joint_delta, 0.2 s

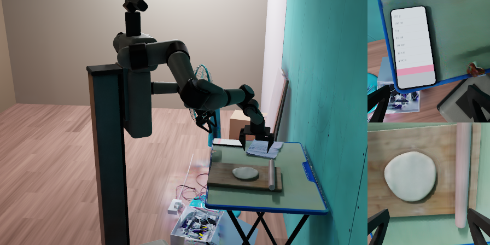R joints -5 71 -16 -127 7 60 -51, 437 -306 147, 11 14 -98, 80 -60 0, 90. L joints 10 41 -18 -128 6 56 -24, 456 121 86, 41 -40 -82, -69 -73 0, 89. Torso joints 720. Base. Camera -455 -1635 835, 37 86 -34, 92 -39 0

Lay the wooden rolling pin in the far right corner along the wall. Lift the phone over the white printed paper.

R500500500500500500500499 B508495505
